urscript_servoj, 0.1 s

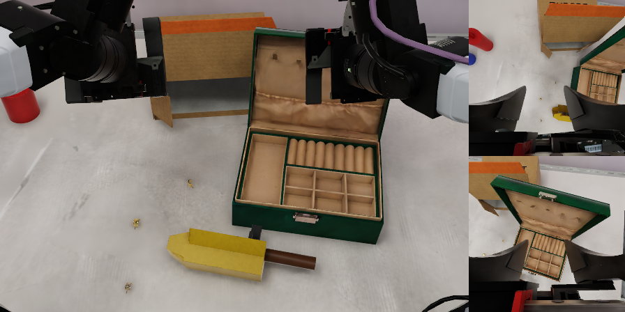R joints 27 75 59 -18 14 10, 355 -157 200, 82 16 -54, 18 -98 -1, 82. L joints -35 77 69 -36 -21 -28, 327 147 211, 76 -6 -65, 2 -99 12, 82. Camera -246 -5 699, 67 0 -74, 1 -100 1
servoj([0.4777, 1.3112, 1.0242, -0.3135, 0.2460, 0.1776]) # right
rq_move(0) # right
servoj([-0.6061, 1.3489, 1.1956, -0.6248, -0.3588, -0.4863]) # left
rq_move(0) # left

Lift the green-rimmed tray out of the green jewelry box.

servoj([0.4999, 1.3131, 1.0005, -0.3081, 0.3053, 0.2347]) # right
rq_move(41) # right
